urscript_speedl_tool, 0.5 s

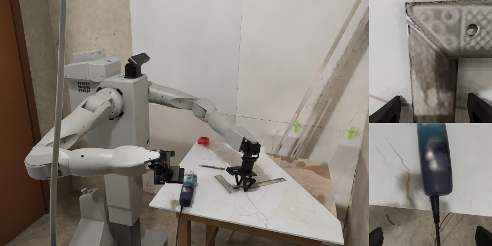R -49 717 1235, 25 77 58, 96 -14 -23, 80. L 291 871 1453, -18 98 -5, -37 -1 93, 59. Base. Camera 893, 0 34 94, 100 0 0

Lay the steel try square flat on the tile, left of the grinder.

speedl(in_tool([0.000, 0.000, 0.000, 0.00, 0.00, 0.00]), a=5) # right
rq_move(25) # right
speedl(in_tool([-0.001, -0.003, 0.001, 0.02, -0.01, 0.01]), a=5) # left
rq_move(255) # left
set_base([0.000, 0.000, 0.000])
